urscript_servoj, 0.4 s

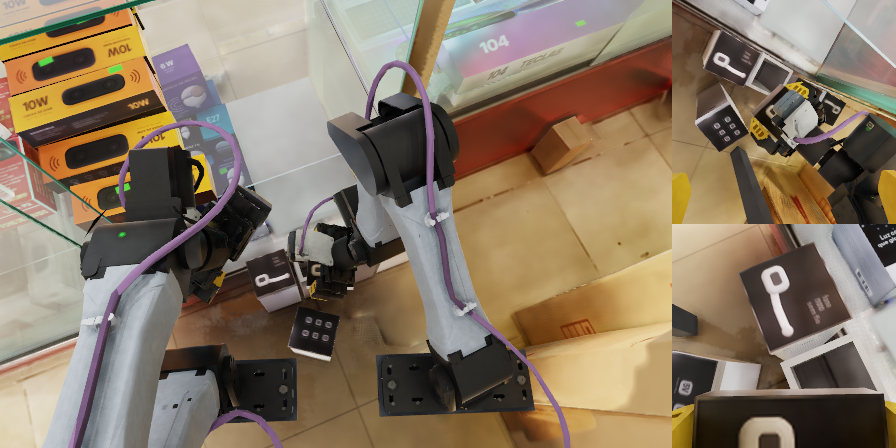R joints 23 146 38 33 -33 -58, 220 30 290, -1 59 -81, 100 -6 -5, 81. L joints 4 55 30 -46 14 -50, 193 133 545, 33 -22 -92, 71 -58 39, 93. Camera 2 16 1156, 33 -3 -94, -4 -100 2
servoj([0.4030, 2.5521, 0.6663, 0.5831, -0.5784, -1.0173]) # right
rq_move(34) # right
servoj([0.0675, 0.9606, 0.5202, -0.8044, 0.2438, -0.8693]) # left
rq_move(1) # left

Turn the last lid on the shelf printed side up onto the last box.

servoj([0.3875, 2.6850, 0.9830, 0.2040, -0.5984, -1.4770]) # right
rq_move(86) # right
rq_move(0) # left
